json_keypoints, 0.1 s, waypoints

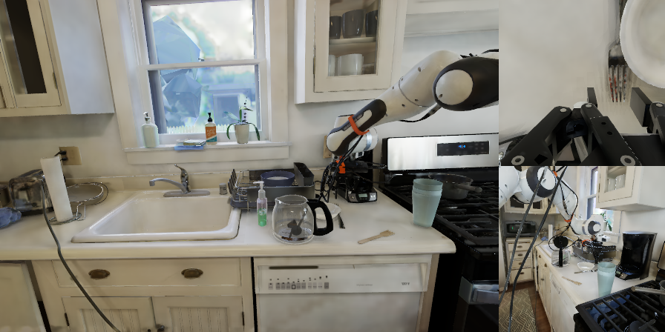R 724 -143 68, 6 -6 -100, 69 73 0, 40. Camera 49 677 453, 85 -47 -23, -49 -87 -4
{"arm": {"points": [717.0, -136.3, 187.5, 703.6, -165.2, 68.0, 745.0, -121.5, 67.9]}}

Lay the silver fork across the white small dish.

{"arm": {"points": [731.3, -139.7, 176.1, 721.2, -171.6, 57.0, 762.6, -127.9, 57.0]}}
